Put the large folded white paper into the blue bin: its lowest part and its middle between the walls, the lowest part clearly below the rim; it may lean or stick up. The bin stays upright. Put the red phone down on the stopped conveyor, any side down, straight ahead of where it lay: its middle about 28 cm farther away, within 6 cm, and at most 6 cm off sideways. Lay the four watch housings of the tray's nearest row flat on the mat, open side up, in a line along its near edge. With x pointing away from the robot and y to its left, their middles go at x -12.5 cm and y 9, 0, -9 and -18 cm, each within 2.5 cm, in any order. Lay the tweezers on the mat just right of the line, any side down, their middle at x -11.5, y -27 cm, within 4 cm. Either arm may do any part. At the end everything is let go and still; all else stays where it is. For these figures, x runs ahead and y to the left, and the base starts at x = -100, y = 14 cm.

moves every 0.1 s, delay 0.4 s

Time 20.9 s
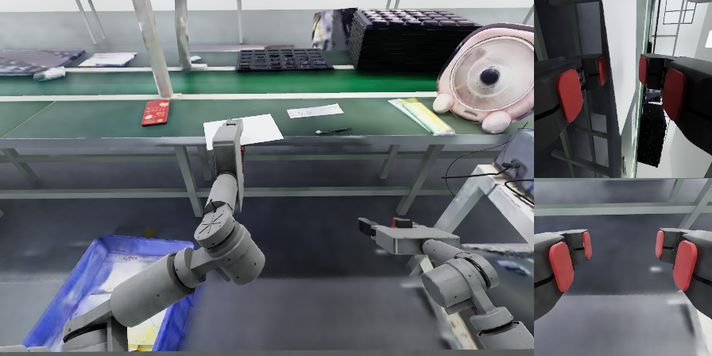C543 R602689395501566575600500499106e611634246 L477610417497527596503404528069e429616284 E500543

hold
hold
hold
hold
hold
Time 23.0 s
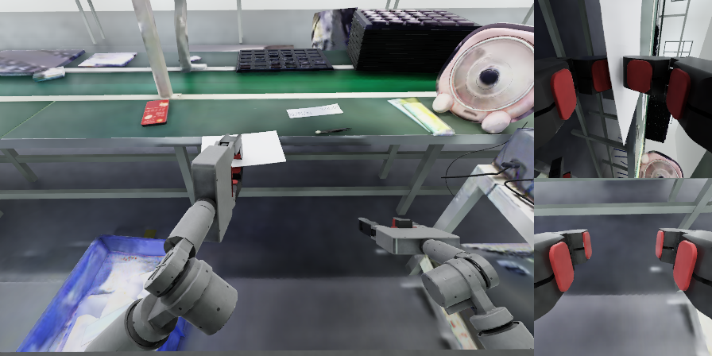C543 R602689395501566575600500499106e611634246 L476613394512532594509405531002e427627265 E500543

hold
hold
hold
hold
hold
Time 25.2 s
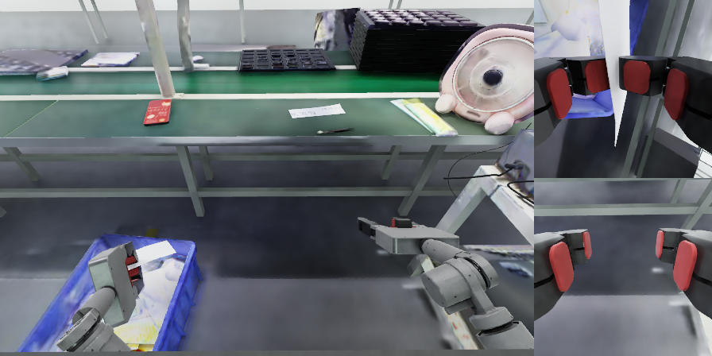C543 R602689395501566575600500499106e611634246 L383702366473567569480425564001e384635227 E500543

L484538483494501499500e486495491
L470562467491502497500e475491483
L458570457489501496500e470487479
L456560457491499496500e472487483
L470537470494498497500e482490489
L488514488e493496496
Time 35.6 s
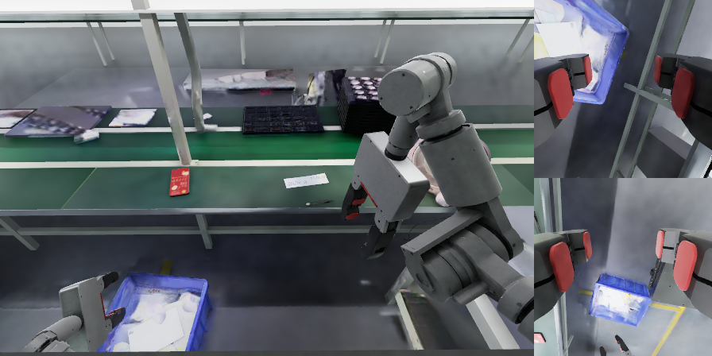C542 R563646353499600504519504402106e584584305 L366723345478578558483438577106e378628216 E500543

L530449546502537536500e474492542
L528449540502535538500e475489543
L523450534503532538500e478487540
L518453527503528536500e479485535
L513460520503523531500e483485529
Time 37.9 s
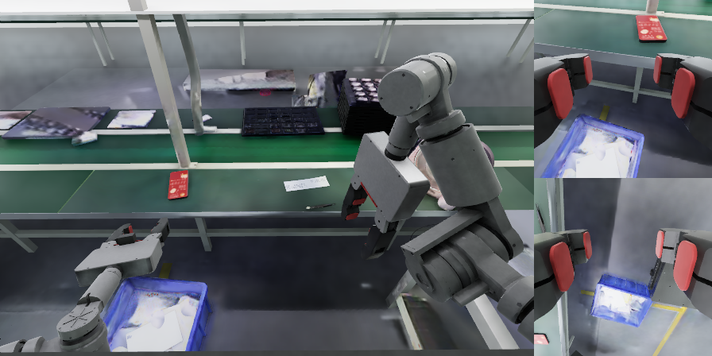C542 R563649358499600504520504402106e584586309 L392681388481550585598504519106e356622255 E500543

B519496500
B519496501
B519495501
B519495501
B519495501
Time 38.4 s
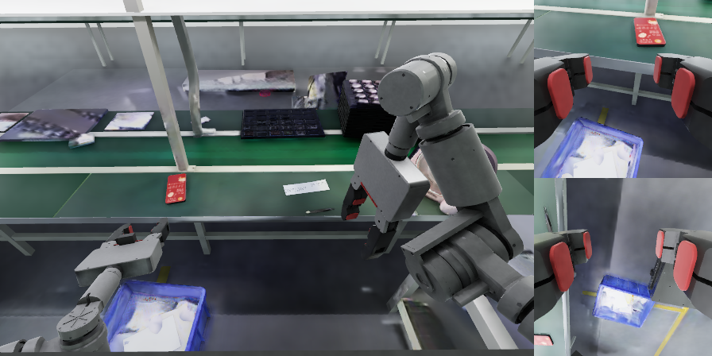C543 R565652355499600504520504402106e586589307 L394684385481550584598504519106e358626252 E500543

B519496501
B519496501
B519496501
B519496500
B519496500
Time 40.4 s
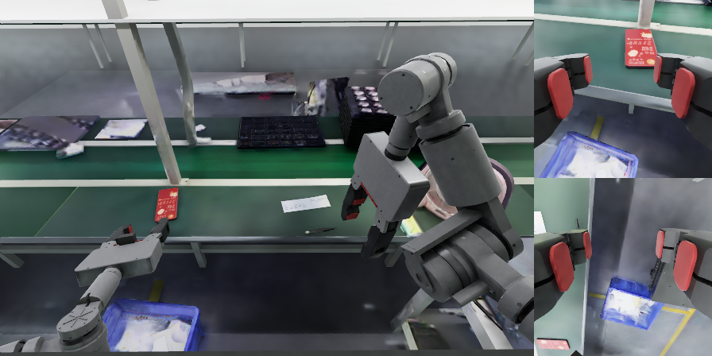C543 R561649355499600504519504402106e582586307 L390681385482550585598504519106e354622253 E500543

B519496501
B519496501
B519496501
B519496501
B519496501
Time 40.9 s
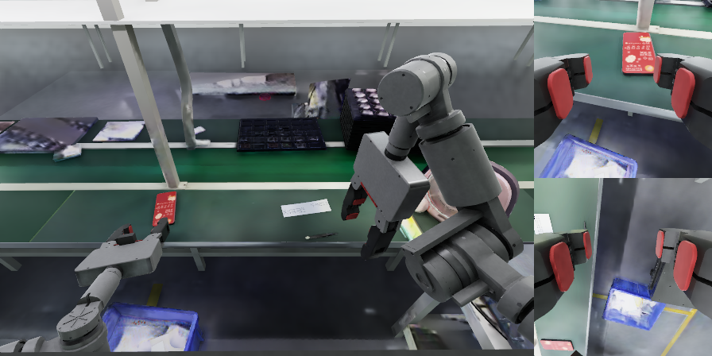C543 R563651356499600504519504402106e584588307 L393683386482550585598504519106e356625254 E500543

B519496501
B519496501
B519495501
B519495501
B519495501
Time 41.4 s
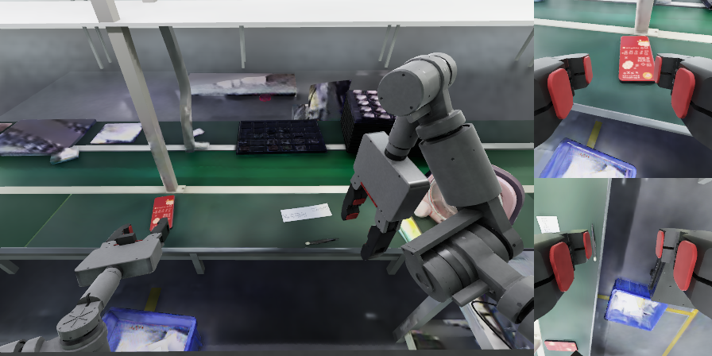C542 R563647358500600504518504402106e583584309 L392679391483550585598504517106e354620260 E500543

B519496501
B519496501
B519496501
B519496501
B519496501
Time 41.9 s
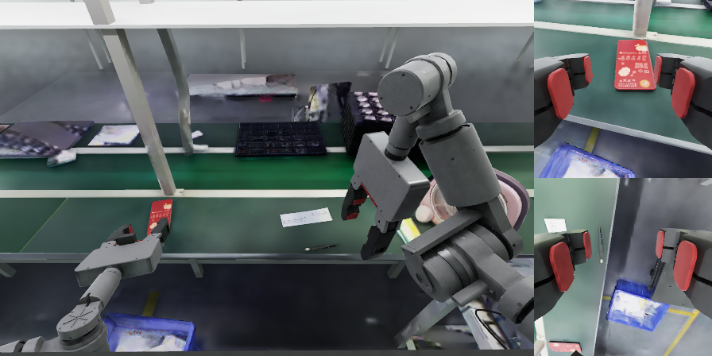C542 R563650357499600504519504402106e584587308 L393682387482550585598504519106e356624255 E500543

B519496501
B519496501
B519496501
B519496501
B519496501
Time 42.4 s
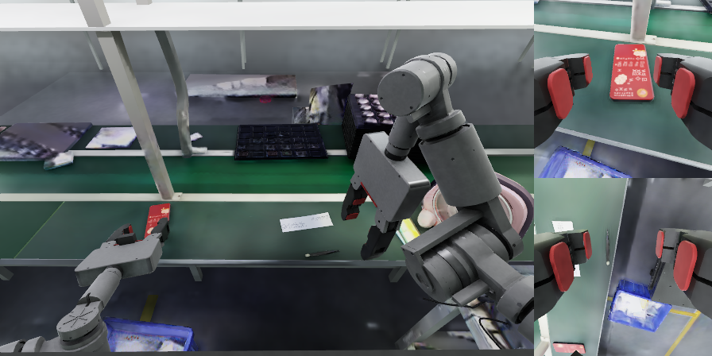C543 R563650358499600504519504402106e584587309 L393682388482550585598504519106e356624256 E500543

B519496501
B519496501
B520495501
B520495501
B515496501
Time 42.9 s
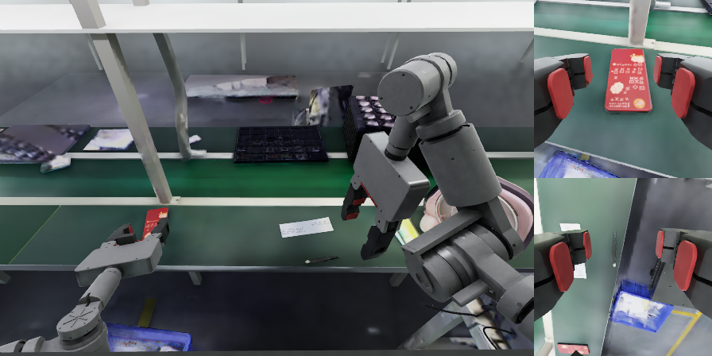C542 R564648360499600504519504402106e585585312 L393680391482550585598504519106e357622259 E500543

B510497501
B505498501
hold
hold
hold
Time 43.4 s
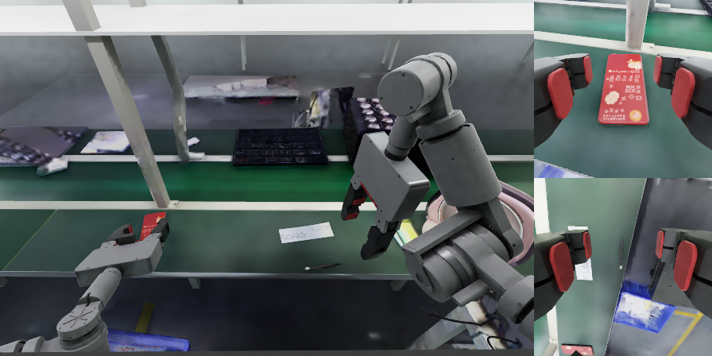C543 R564650356499600504520504402106e585588307 L393683385481550584598504519106e357624252 E500543

hold
R495509501499501500500e499501499
R482534503e497510494
R468560502498501499500e494520488
R461575495497502499500e492523485
R463571491e493523484
R476549491499501501500e496517488
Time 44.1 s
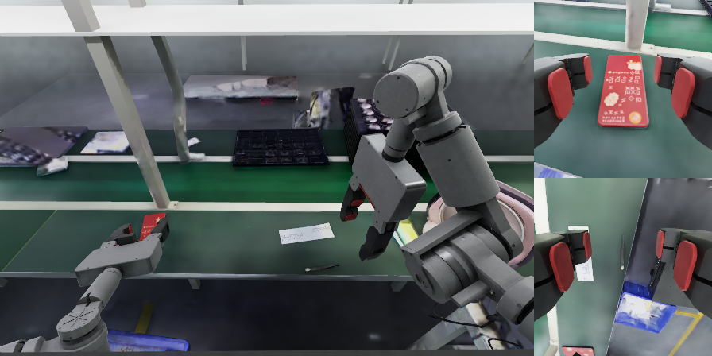C543 R561657356500600504518504402106e584590305 L393683385481550585598504519106e357624252 E500543

R490520495e498507495
R498503499
hold
hold
hold
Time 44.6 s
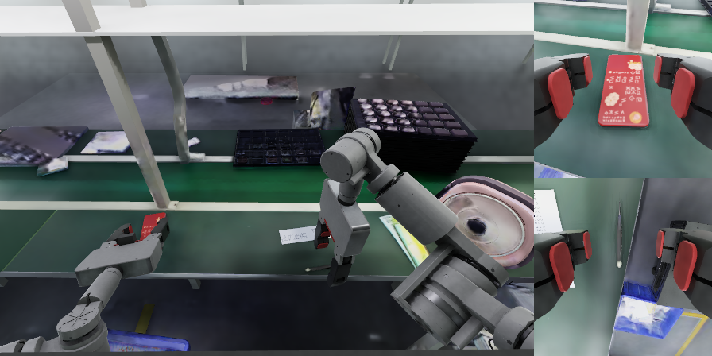C543 R546685353500600500517500401106e582599300 L393683385481550584598504519106e357624252 E500543

hold
R500501501 L500501501
R500503501 L500502502
R499503501 L500502502
R499503502 L500502502e507507487
R500503501e508496504 L500502502e509508485
R500503501e510495505 L501504501
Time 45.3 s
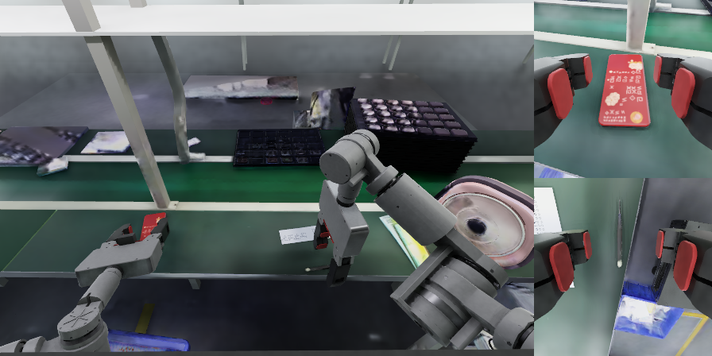C543 R546686353500600500516500401106e582599299 L392683385481550584598505519106e358625252 E500543

R499504499 L501504501
R499503501 L500502502
R500503501 L500502502500501500500
R500503501 L500502502e503503492
R499503501 L500502502e505504492
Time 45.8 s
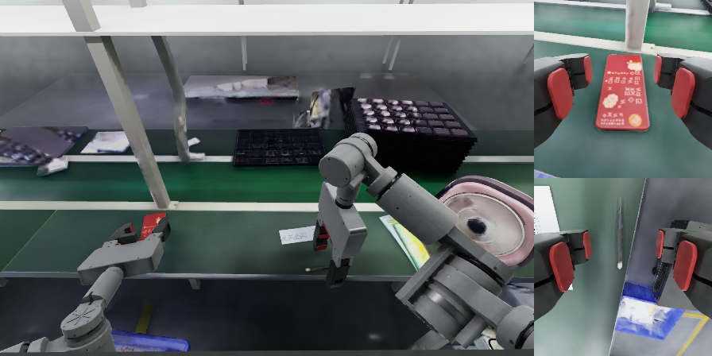C542 R545686357500600500516500401106e582597303 L392683391482550585598505518106e358625254 E500543

R500503501500501500500e506495504 L500503502
R500503501e507495504 L500503502
R500504500 L500502502
R499503501 L500502502
R499503501 L500502502
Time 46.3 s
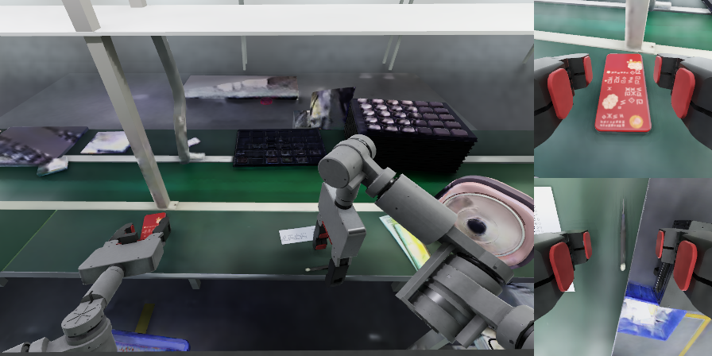C542 R544689357500600500515500401106e583597303 L392685392483550585598505517106e359626253 E500543

R500503501 L500502502
R500503501 L500502502
R499504501e504496503 L500502502
R499503501e505495503 L500502502500501499500
R499502499 L500502502
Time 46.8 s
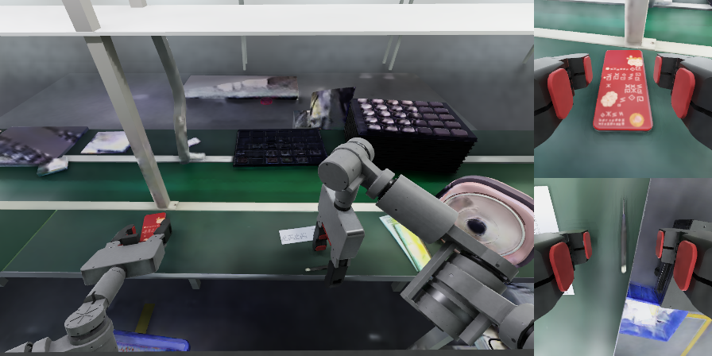C542 R545690358500600500514500401106e584596304 L392687392483550585598505517106e360626253 E500543

L500503502e503502497
L500503502e504502498
R500501500 L500503503
L500502502
L500502501
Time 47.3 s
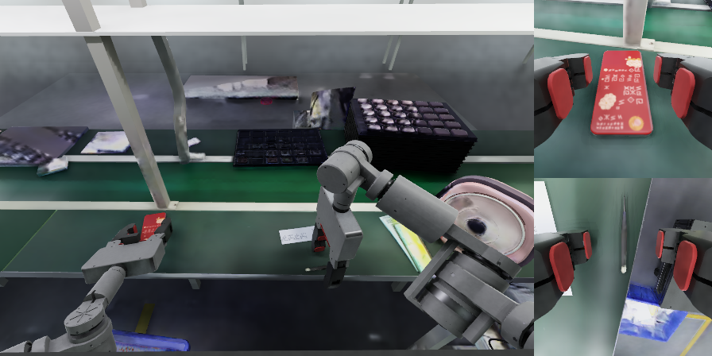C542 R544692358500600500515500401106e585595305 L391687394484550585598503517106e359626253 E500543

R500501500 L500502502
Re504496503 L500503503
R500501500e504495503 L500503503
L500502502
R500501501 L500501501
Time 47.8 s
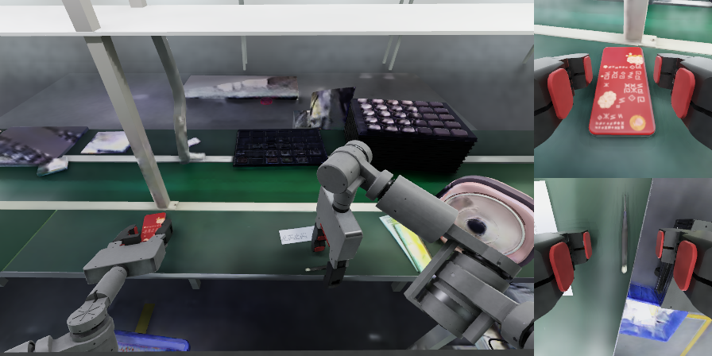C542 R544692358500600500515500401106e585595305 L391690394484551585599504517106e360627253 E500543

R500502501 L500501500
R500503500 L500502500
R500503500 L500502500
R500503500 L500502500
R499502500 L500502500
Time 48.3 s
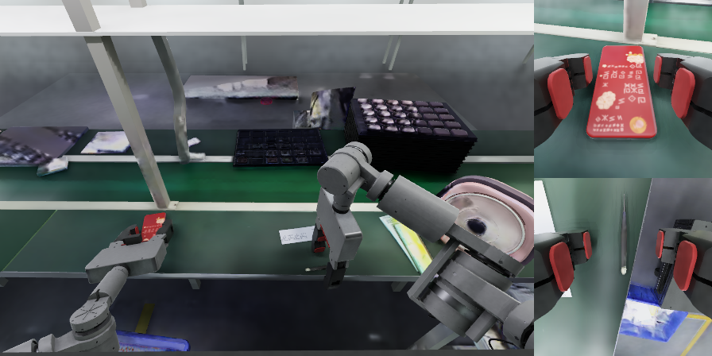C542 R544693358500600500515500401106e586595305 L391691395484551585599504517106e361627254 E500543

R499502500 L500502500
R500502500 L501502500
R500500500 L500500500
R500500500 L500500500
R501500500
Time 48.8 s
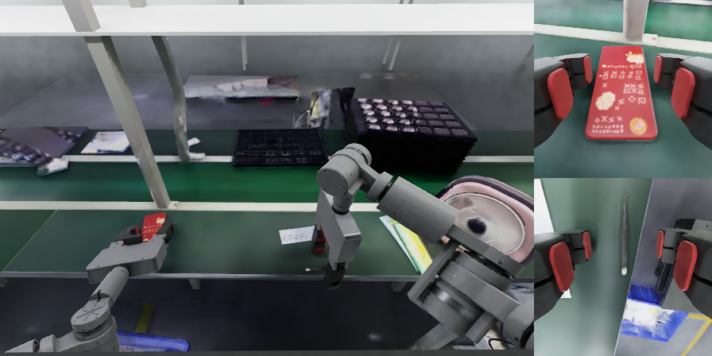C542 R544694358500600500514500401106e586595305 L391691396484550585599504517106e361627254 E500543

R500498500 L500499499
R500498499 L500498499
hold
R500501500
R500502500
R500502500
R500502500
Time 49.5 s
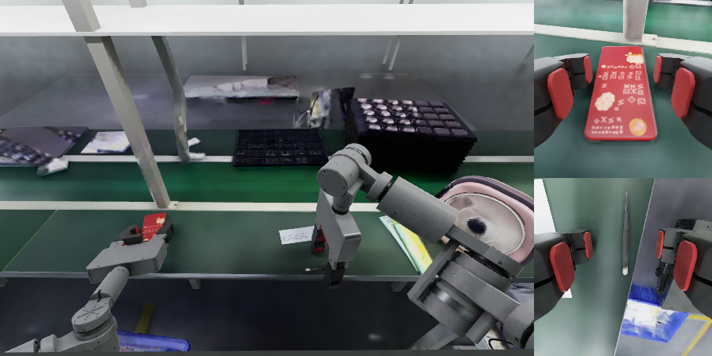C542 R544694359500600501515501401106e586595305 L391691396484550585599504517106e361627254 E500543

R500500500
R500500500
R500500499
R500498500
R501498500
hold
R500496500 L500500500500500500481
R500494500 L500499500500500500481
R499494500
R500497500500500500478 L500500501500500500460
R500498500500500500478 L500500501500500500460
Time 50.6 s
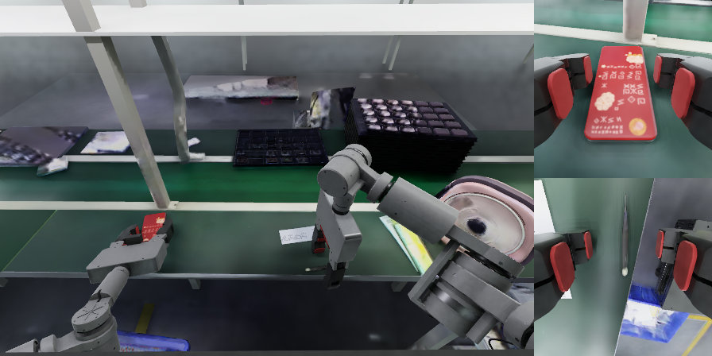C542 R544694358500600501515501401106e586595305 L391691396484550585599503517097e361627254 E500543

R500500500500500500483 L500500500500500500460
R500501500500500500486 L500500500500500500460
R500501500500500500485 L500499500500500500460
R500502500500500500478 L500499500500500500460
R500504500 L500500500500500500460
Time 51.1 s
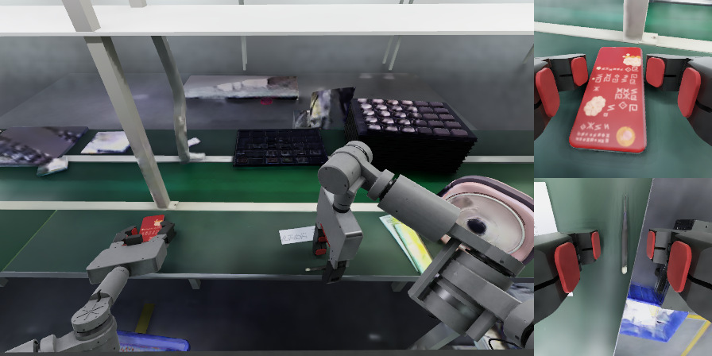C542 R544692358500600501515501401065e586595305 L391692395484550585599503517061e361627254 E500543

R500504500500500500479
R500502500500500500486
R500502500
R500503500500500500496e504497502
R500504500500500500486e504497502
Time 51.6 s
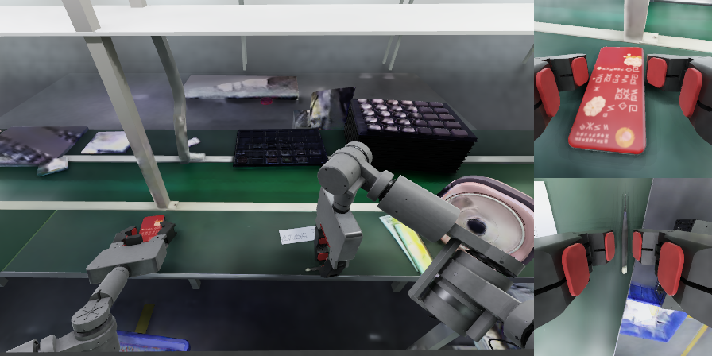C542 R544693358500600500515500401013e587595305 L391692395484550585599503517061e361627254 E500543

R500504500500500500494
R500503501
R499502500
R500502500
hold
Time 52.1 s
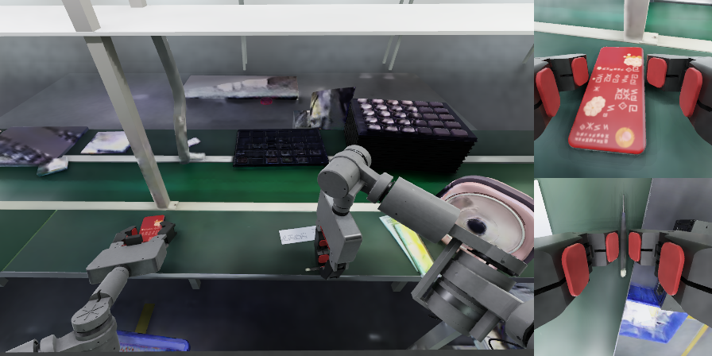C542 R544695358500600500515500401015e587595305 L391692395484550585599503517061e361627254 E500543

R500501500500500500495
R500502500500500500495
R500502500
hold
R500501500
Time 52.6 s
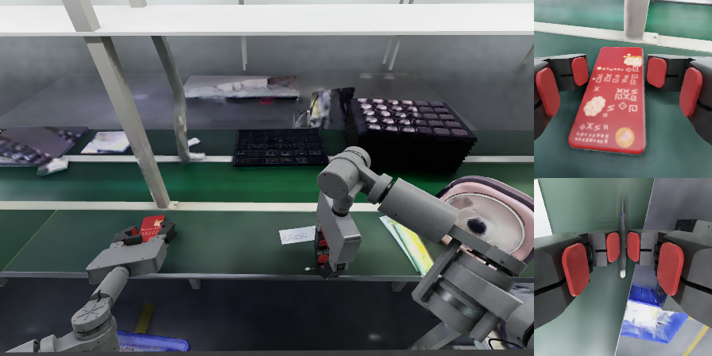C542 R544695358500600500515500401004e587595305 L391692395484550585599503517061e361627254 E500543

R500502500
R500502500
R500502500500500500496
R500502500
R500502500
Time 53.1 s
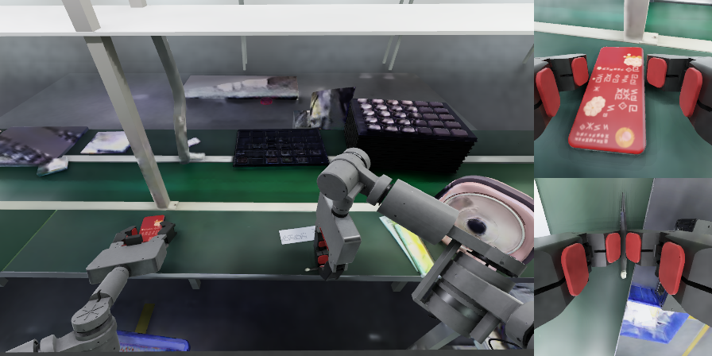C542 R544696358500600500515500401004e587595305 L391692395484550585599503517061e361627254 E500543

hold
hold
hold
hold
hold
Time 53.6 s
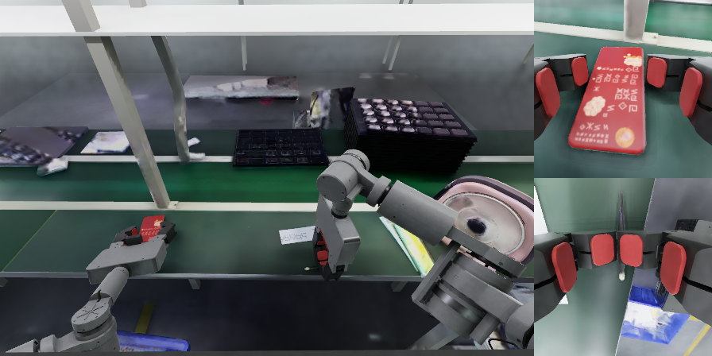C542 R544697358500600500514500401002e587595305 L391692395484550585599503517061e361627254 E500543

R500498500 L503495500
R500495500 L507490499
R500494500 L508488499
R500496500 L505490499500499500490
R500497500500500500514 L509494499
R500496500500500500506 L513497498500499500490
R500496500500500500505 L514496498
R500497499 L514496498500499500490
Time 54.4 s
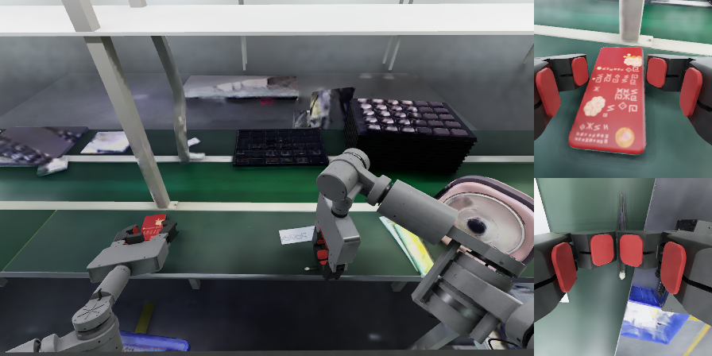C542 R544696358500600501515501401002e587595305 L394689395483551585598503517061e363628254 E500543

R500497500500500500505 L513496498e521508497
R500497500 L514496499500499500490e522509496
R500497500 L511497499
R500498500500500500512 L510497499500499500490
R500499500500500500514 L513497498
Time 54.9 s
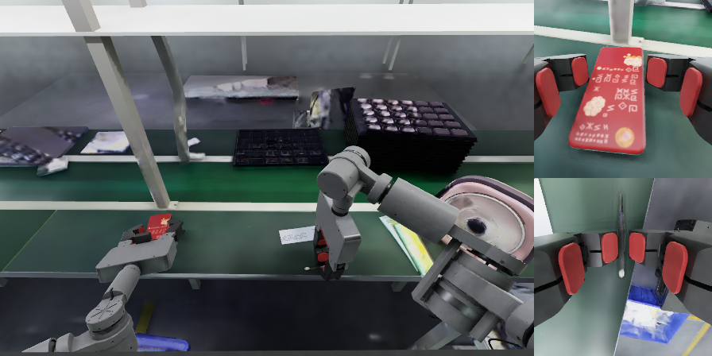C542 R544695358500600501515501401010e587594305 L401686394482551584598504519061e370631255 E500543

L514496498500498500490
R500499499500500500505 L514496498e522506497
R500499499500500500511 L514496499e522505495
R500499500500501500508 L514496499501499500490
L510498498
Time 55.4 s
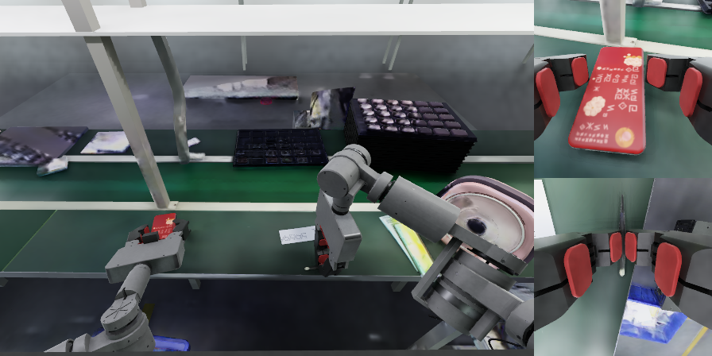C542 R544694358500600501515501401009e587594306 L407686393480551584598503521061e378633254 E500543

L509498498
L512497498500499500490
R501499500500500500506 L514496498e523502498
R501498500500500500511 L514496498500499500490e524502497
R500499500500500500508 L514496498
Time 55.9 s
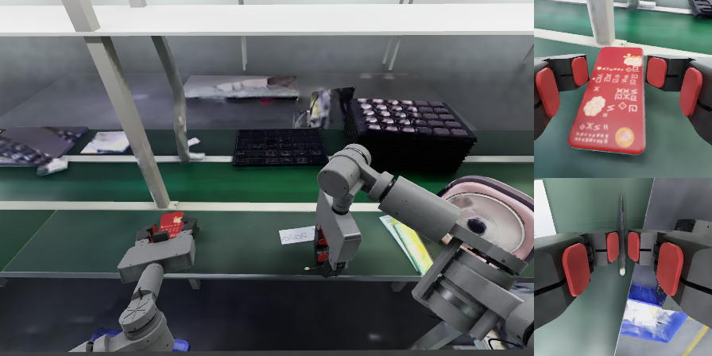C542 R544693359500600501515501401013e587594306 L413684392479550584597504523061e388635253 E500543

R500499500 L512497499500499500490
L511497499e518500501
L506498499
R500499500500500500508 L505498499500499500490
R499499499500500500515 L506498499
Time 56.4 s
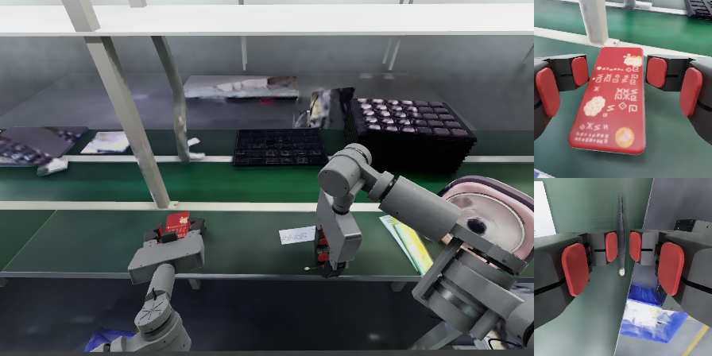C542 R544693358500600501515501401017e588594306 L420683391477550583597504525061e396636253 E500543

L507499499
L508498499
L506497500500499500490
R500499500500500500506e502496502 L505498500
R500499500500500500512e503496502 L505498499
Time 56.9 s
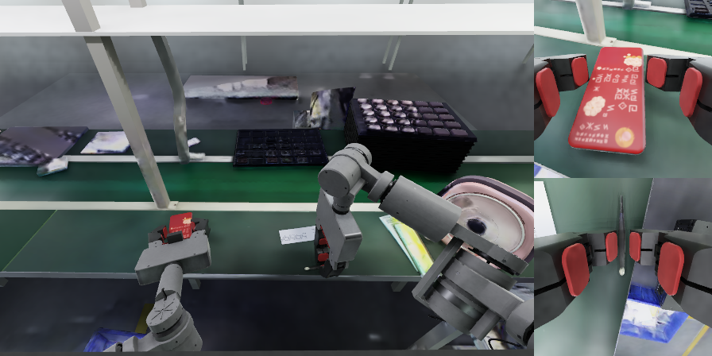C542 R544693358500600501515501401021e588594306 L424682390476550583597504526061e401636253 E500543

R500499500500500500509 L505498499
L504499500
L504499500
L504498499
R500499500500500500507 L504498499500499500490
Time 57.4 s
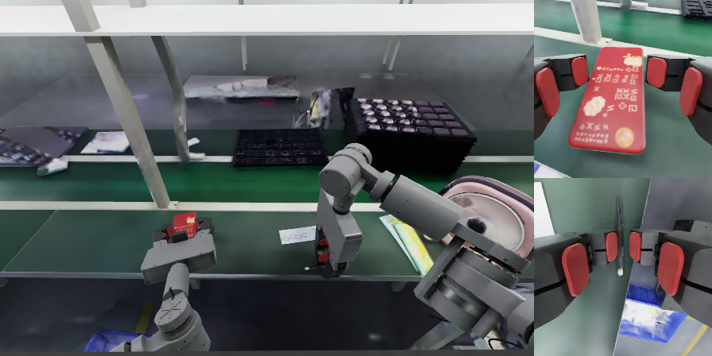C542 R545693358500600500515500401026e588594306 L427681390475550583596504526061e404636253 E500543

R500499500500500500517 L504499500
R500500500500500500506 L504499500
L504498500
L504498500
L503499499
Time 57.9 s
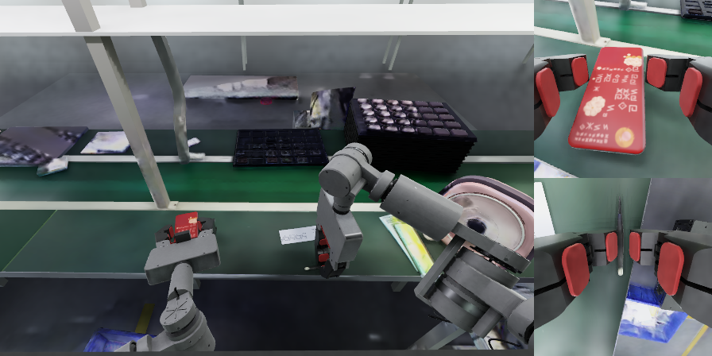C542 R544693358500600500515500401026e588593306 L429681390475551582596504527061e406636254 E500543

R500499500500500500511 L503499499
R500499500500500500509 L502499500
hold
hold
hold
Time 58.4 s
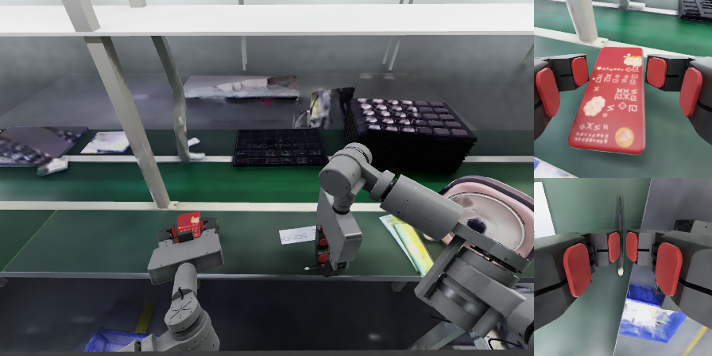C542 R544693358500600500515500401026e588593306 L431680389475550583596504527061e408635254 E500543

R500500500500500500506
R500500500500500500511
R500499501500500500509
hold
hold
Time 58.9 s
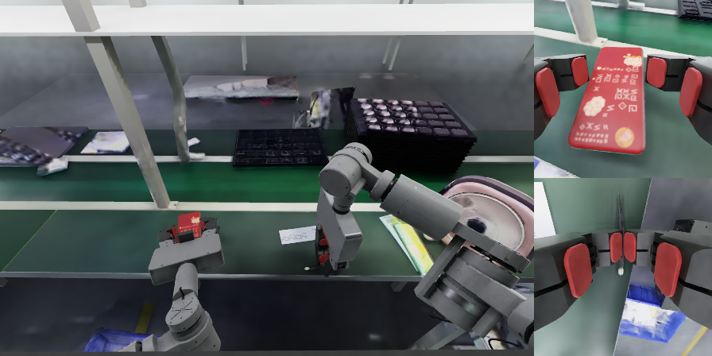C542 R544693358500600501515500401020e588593306 L431680389475551583596504527061e408635254 E500543

hold
R500500500500500500506
R500500500500500500511
R500500500500500500510
hold
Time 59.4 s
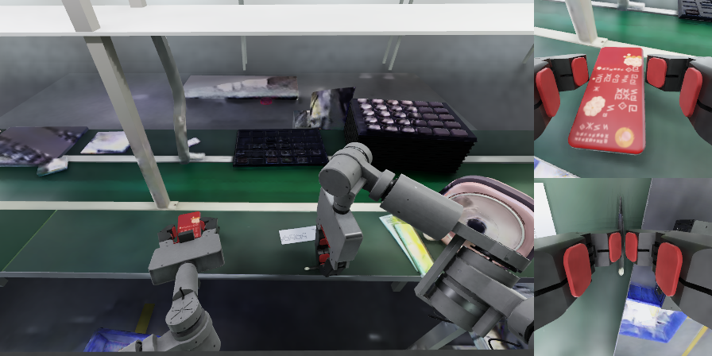C542 R544692358500600501515501401010e588593306 L431680389475551583596504527061e408635254 E500543

hold
hold
R500499500500500500506
R500499500500500500517
R500500500500500500506
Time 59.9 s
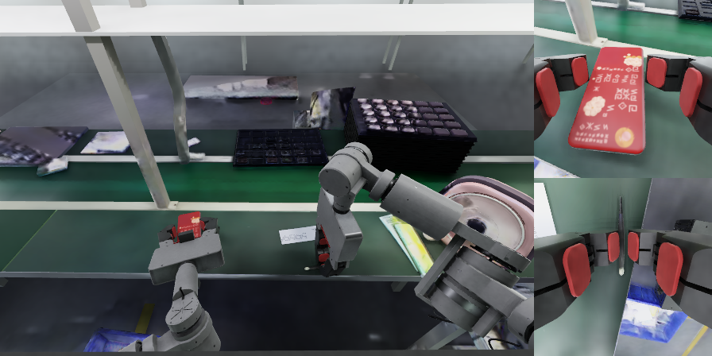C542 R544692358500600501515501401013e588593306 L431680389475551583596504527061e408635254 E500543

hold
hold
R500499500500500500510
R500499500500500500509
hold
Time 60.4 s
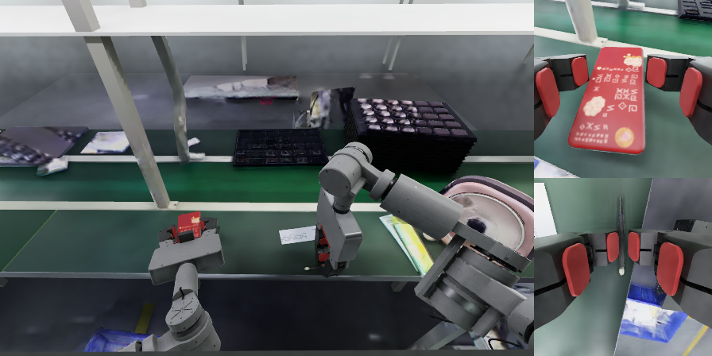C542 R544692358500600501515501401009e588593306 L431680389475551583596504527061e408635254 E500543

hold
hold
R500500500500500500509
R500500500500500500514
R500500500500500500506
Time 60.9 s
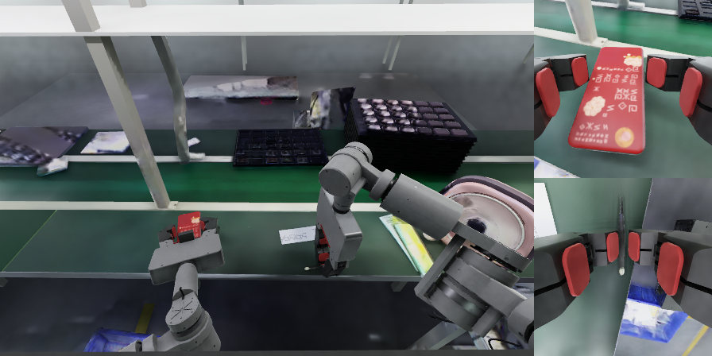C542 R544692358500600501515501401011e588593306 L431680389475551583596504527061e408635254 E500543

hold
hold
hold
R500499500500500500508
R500500499500500500516
